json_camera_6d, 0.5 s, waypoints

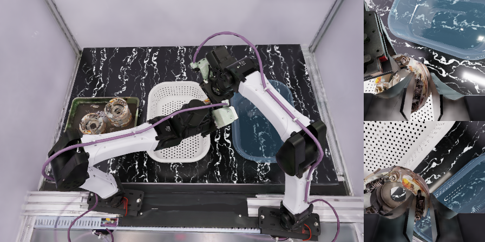R 120 -64 910, -24 16 96, 73 -62 29, 21. L 119 -7 875, 76 -23 61, 37 92 -11, 25. Camera 973, -4 -48 -88
{"right": {"position": [0.120, -0.064, 0.910], "rotation": [-0.635, -0.772, -0.031, 0.734, -0.616, 0.285], "gripper": 0.021}, "left": {"position": [0.119, -0.007, 0.875], "rotation": [0.536, -0.311, -0.785, 0.371, 0.922, -0.112], "gripper": 0.025}}

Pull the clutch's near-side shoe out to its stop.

{"right": {"position": [0.120, -0.065, 0.911], "rotation": [-0.632, -0.774, -0.033, 0.737, -0.614, 0.283], "gripper": 0.000}, "left": {"position": [0.125, -0.006, 0.874], "rotation": [0.552, -0.399, -0.732, 0.517, 0.853, -0.074], "gripper": 0.000}}
